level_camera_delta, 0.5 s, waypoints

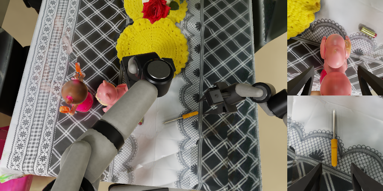R 244 733 180, -61 77 -19, -29 1 96, 42. L 5 666 237, -11 99 -3, 27 0 -96, 64. Base. Camera 804, 5 96 28, 100 -5 0

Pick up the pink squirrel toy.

R500500500500500500499 L500550499500501501501 B500500500
